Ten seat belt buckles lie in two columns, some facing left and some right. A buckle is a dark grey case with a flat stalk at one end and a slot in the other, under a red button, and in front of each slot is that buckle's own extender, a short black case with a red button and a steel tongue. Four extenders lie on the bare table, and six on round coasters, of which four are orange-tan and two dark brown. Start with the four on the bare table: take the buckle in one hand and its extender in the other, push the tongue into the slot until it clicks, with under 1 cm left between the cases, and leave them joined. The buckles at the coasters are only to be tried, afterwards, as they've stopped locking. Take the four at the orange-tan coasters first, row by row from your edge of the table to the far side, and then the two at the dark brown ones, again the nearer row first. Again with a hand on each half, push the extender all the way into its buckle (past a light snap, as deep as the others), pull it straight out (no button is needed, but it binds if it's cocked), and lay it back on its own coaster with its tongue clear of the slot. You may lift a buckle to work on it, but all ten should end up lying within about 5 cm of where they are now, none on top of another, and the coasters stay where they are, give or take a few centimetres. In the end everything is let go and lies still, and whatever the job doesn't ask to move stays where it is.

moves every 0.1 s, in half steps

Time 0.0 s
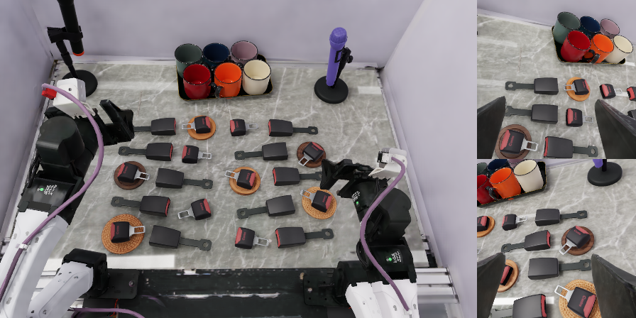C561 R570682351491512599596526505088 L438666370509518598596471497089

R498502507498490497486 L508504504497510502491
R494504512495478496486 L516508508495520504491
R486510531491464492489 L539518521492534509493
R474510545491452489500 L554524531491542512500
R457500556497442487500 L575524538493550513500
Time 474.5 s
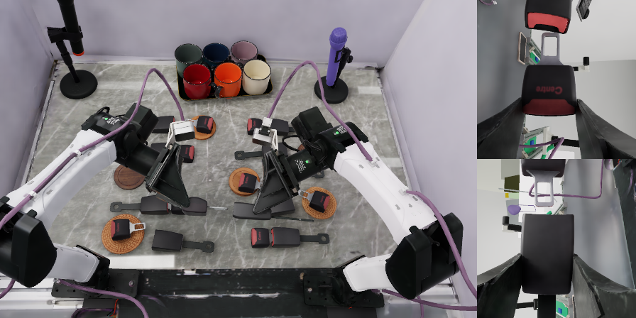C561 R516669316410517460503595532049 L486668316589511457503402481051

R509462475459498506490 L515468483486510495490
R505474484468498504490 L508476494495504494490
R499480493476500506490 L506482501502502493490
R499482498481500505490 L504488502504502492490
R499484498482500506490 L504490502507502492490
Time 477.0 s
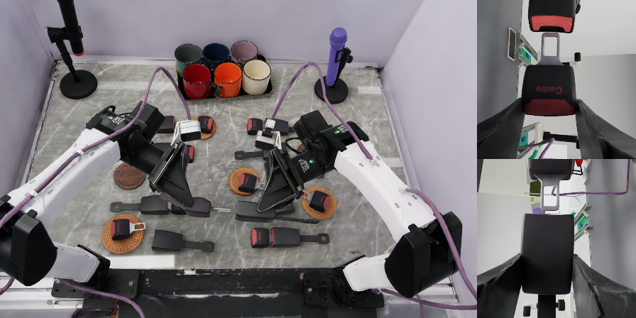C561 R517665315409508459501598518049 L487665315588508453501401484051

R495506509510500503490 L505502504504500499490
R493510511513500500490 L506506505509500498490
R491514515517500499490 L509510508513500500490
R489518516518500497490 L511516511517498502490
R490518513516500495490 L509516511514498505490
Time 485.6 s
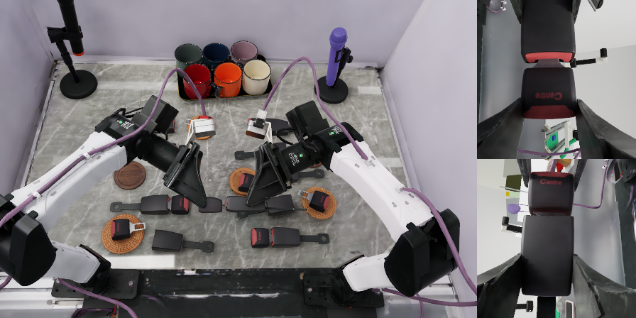C561 R512668320410513459497593537049 L493669317586516452498406465051

R521498488475508487490 L472490476472496509490
R526498488473510485490 L468488472466496511490
R526498488473510485490 L468488472466496511490
R527496486471510485490 L464486470463494511490
R529496485468512484490 L463484468460494513490
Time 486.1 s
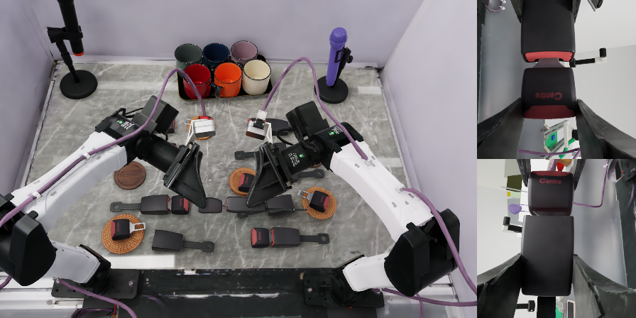C561 R512668320410513459497593536049 L493669317586516452498406465051

R529496485468512484490 L463484468460494513490
R529496485471510485490 L463484468461494512490
R529496488472510486490 L464484470461494512490
R527494489475510487490 L465486471465494510490
R516496488487506493490 L478494482478496507490
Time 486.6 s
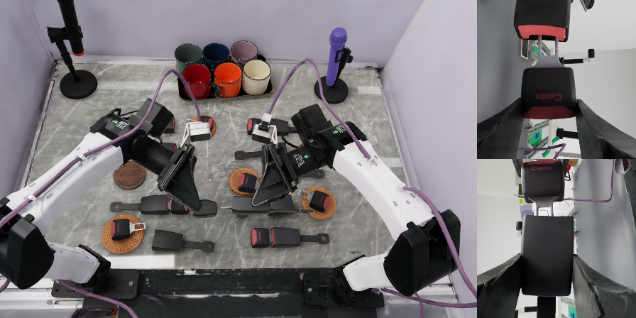C561 R515668319409512461502597524049 L490667314586515451503403476051

R510498490492504493490 L483498488482496503490
R509500493495504494490 L487500493487498503490
R505500496495502494490 L493502498494498502490
R502502499495500496490 L499508506
L503512510
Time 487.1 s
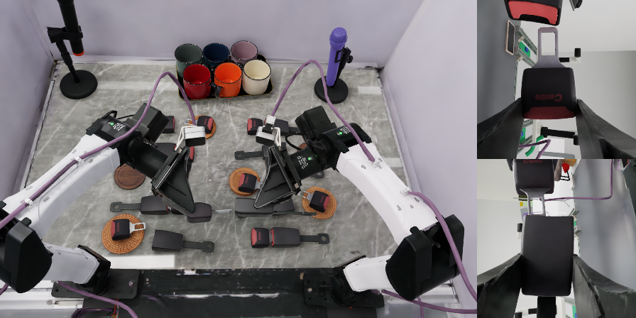C561 R516667318408514462506597523049 L488665312586511451503401485051

L503512510
L503512508
L503512508
L503512508
R498496501 L502510506
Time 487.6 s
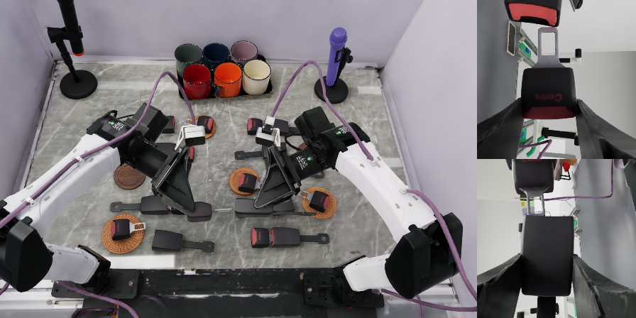C561 R516668318409514462506597522049 L488666312586511451503401484051

R497496500 L502508503
R499494498 L501504502
R500494500
R500494500
R500494500
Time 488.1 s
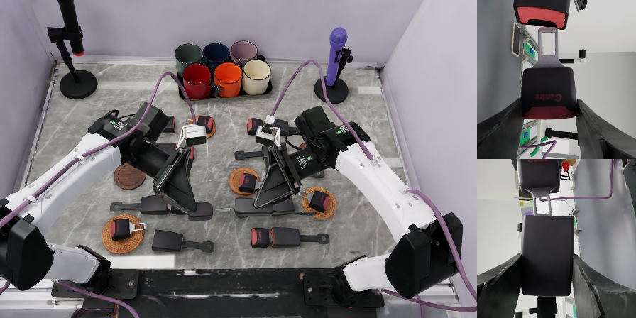C561 R516668318409514462506597523049 L489667313586513451504402482051

hold
L499498498
L499496498
L498496497
L499496498
L499496498
R504500499500502497490 L496500498498498501490
R509504498500506497490 L490502497500496503490
R504512505506504495490 L489512509506492501490
R499522511511504494490 L489522519511490501490
R490546526521502491490 L482542539521486501490
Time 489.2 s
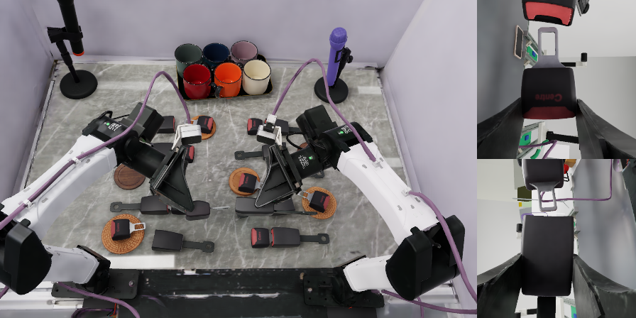C561 R516667319408514463505597525049 L487668314588514455506402481051

R483566541529502488490 L477556556533482500490
R485566537526502488490 L481552550530486500490
R479574544530502487490 L478560553531486501490
R474578545535500486490 L477564556536488500490
R476574541531498488490 L476560551531490501490
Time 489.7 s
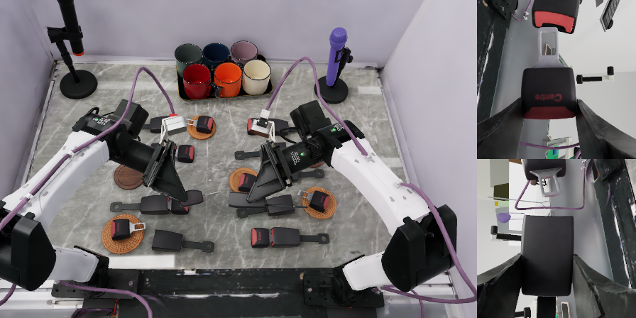C561 R513675325409523466508592539049 L482675324593521469509407464051

R471582548533498487490 L473564556535490503490
R468582553539498488490 L470566559539492505490
R468574547537498489490 L470562556538492503490
R463574554541498491490 L466568557539494505490
R460572559544500491490 L464570558541496507490
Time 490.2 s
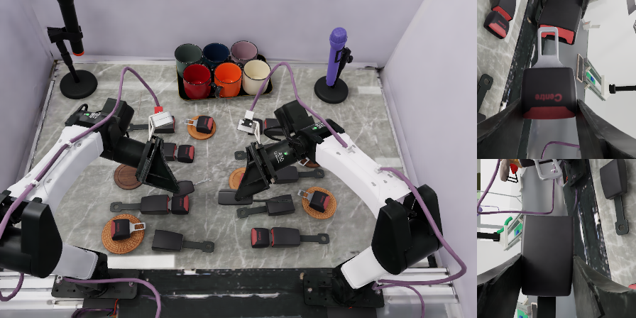C561 R508686332411532467510584553049 L477685334594528481514416448051

R461568558542500493490 L464566555539498508490
R455568560545500493490 L460568556540498509490
R451568564549500495490 L456568557543500510490
R452560562548500496490 L459564552540500509490
R447560566549500498490 L455566553541502511490
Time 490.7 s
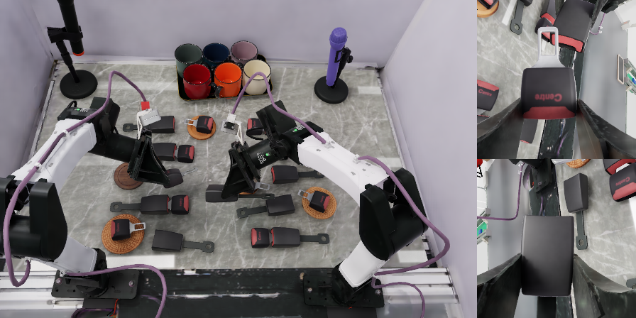C561 R500697339413540471511572569049 L469695345593536491520430432051

R444558571552502498490 L452568552543504513490
R447550569550502499490 L454562548539504511490
R440550569551502501490 L448566548540506512490
R435550573554504501490 L445566547543508513490
R440542569550504502490 L451558541538508513490
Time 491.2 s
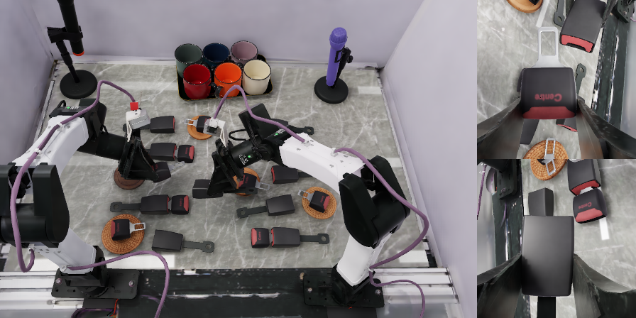C561 R491708346414546477509557582049 L460704353591542500524448418051

R434544571552504502490 L446560542539510515490
R431542574555506506490 L442562540541512517490
R434534571552506505490 L447558536537512515490
R430534569553506507490 L441560535538514516490
R425532573556508510490 L439560532541516517490
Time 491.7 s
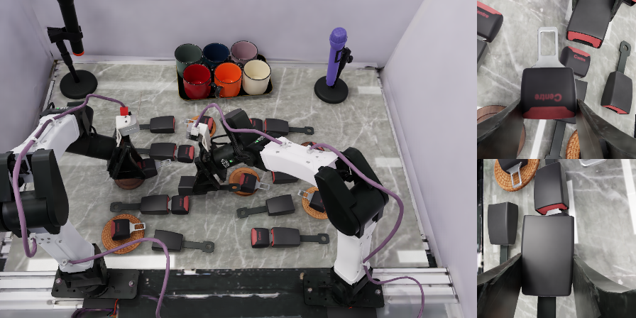C561 R481717353415550485506539592049 L449714360587549506524467409051

R430524569553508510490 L444552528538514516490
R427524569554510511490 L437556526538516516490
R423520570557512512490 L434558523537518519490
R429512568554512514490 L441556518532518518490
R435506563551512514490 L446552512528516516490
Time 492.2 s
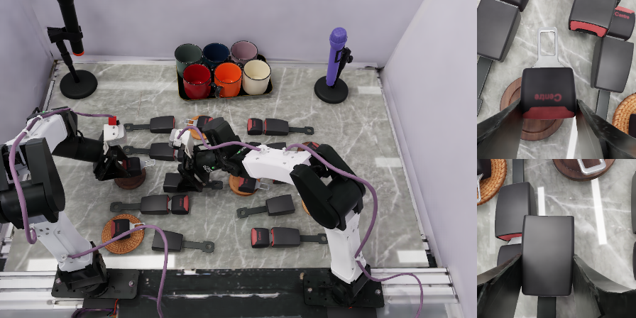C561 R470726358414550494505519598049 L438722365583555512521489403051

R445500560547512515490 L453544508524516514490
R459498555538512513490 L467544503517512509490
R468502547531512511490 L482550499509508505490
R478496540525512509490 L494540495504506505490
R483498536522510508490 L499538493501506502490
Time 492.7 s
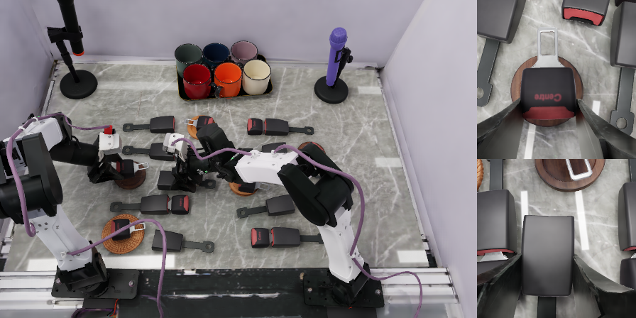C561 R466730361412548500506509599049 L433728366580558513517499401051

R484500532519510508490 L499534496
R485504529517510509490 L501536494
R488508527516510508490 L501536494
R490508526515510506490 L501534494
R493510523515510506490 L501532494
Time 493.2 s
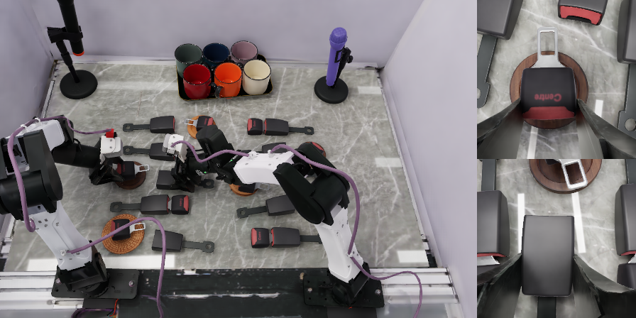C561 R465733363412547501505507600049 L432732367580558513516500401051

R494508522514510505490 L501530492
R495508519514510505490 L501526492
R496508518512510503490 L501522492
R496506518512510503490 L501518492
R498506517512510503490 L501518489
